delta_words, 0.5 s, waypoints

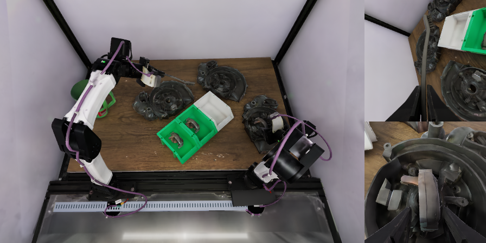R 387 865 406, -24 67 70, 92 -6 38, 37. L -98 613 534, 80 52 29, -26 74 -62, 6. Camera 916, -2 89 46, 100 2 0

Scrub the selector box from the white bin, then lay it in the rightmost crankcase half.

R right 2 down 1 near 2 tipnear 1 cw 1 close 1 L right 0 tipaway 0 close 6
